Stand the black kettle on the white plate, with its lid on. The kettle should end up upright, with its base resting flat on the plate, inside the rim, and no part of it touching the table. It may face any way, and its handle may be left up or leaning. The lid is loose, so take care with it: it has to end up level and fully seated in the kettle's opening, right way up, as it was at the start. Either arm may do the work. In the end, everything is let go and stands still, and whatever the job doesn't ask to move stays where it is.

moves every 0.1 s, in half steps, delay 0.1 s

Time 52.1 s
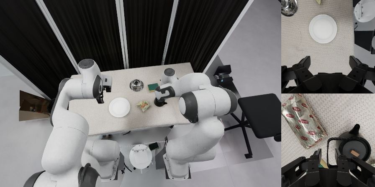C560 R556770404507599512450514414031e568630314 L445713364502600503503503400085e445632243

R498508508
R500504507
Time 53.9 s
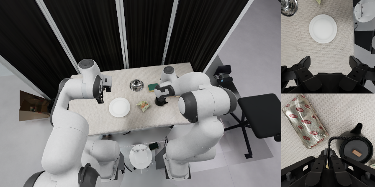C560 R557764405509599510451513414004e567629310 L445713364502600503503503400085e445632243

R491408496505498504496
R491452493504498507496
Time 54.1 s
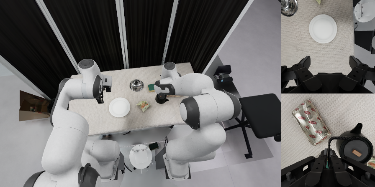C560 R557755406510599511451515414004e567627304 L445713364502600503503503400085e445632243

R490484492501498506496
R492498491500498507496
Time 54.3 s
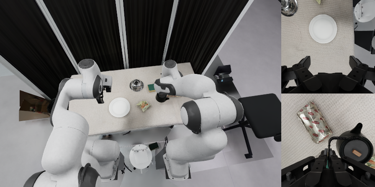C560 R557753406510599512451515414004e567626302 L445713364502600503503503400085e445632243

R491498493500498507496
R494494497501498506496
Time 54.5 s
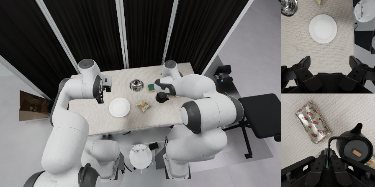C560 R556754404509599511451514414004e567626302 L445713364502600503503503400085e445632243

R496492500
R501492502
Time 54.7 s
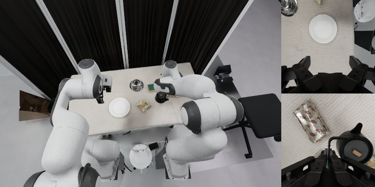C560 R556754404507599511451513414004e567626302 L445713364502600503503503400085e445632243

R503492501
R503494501
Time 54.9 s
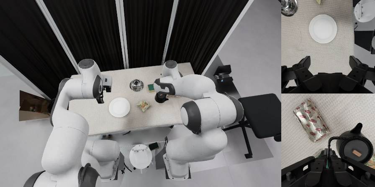C560 R556753405507599511451513414004e567626302 L445713364502600503503503400085e445632243

R502496499
hold
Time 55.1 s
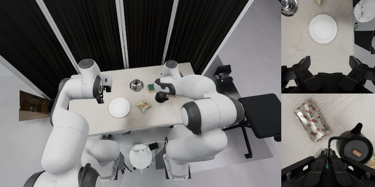C560 R556753405507599512451514414004e567626301 L445713364502600503503503400085e445632243

hold
hold
